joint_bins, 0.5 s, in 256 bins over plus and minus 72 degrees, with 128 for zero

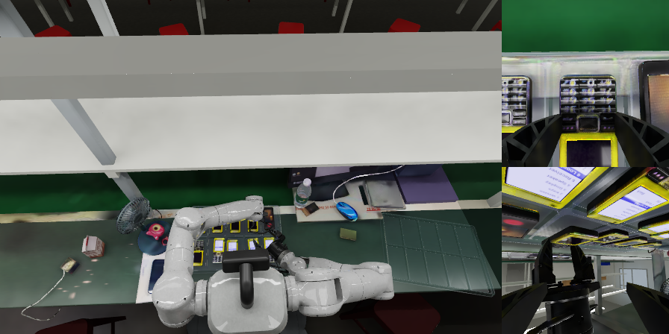R joints -75 -25 7 -115 -140 18 29, 326 -83 103, 76 56 -35, -59 81 2, 80. L joints 20 -85 16 -68 -142 15 61, 452 -50 30, 26 0 -97, -4 -100 -1, 55. Camera -135 3 1391, 55 -4 -83, -6 -100 1

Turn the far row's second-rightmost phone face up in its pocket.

128 128 128 128 128 128 128 227 130 126 129 133 129 129 125 133
